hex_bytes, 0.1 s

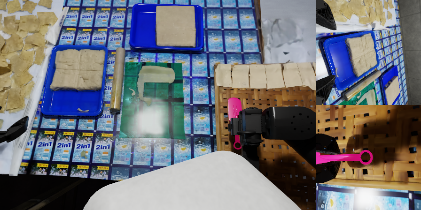R 300 805 176, 19 97 18, -98 18 5, 14. L -444 649 197, 27 61 75, 94 -1 -33, 92. Camera 871, 0 95 32, 100 0 0

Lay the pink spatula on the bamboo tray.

86579E81C8228017D1FFF800800800800800800000
